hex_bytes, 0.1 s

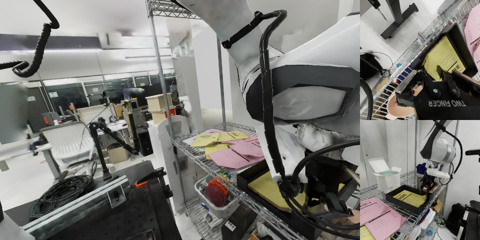R 244 290 241, 4 96 26, 31 -26 91, 45. Camera 342, -4 23 97, 99 16 0

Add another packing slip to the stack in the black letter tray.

80C84C7337FE7F780C7EB
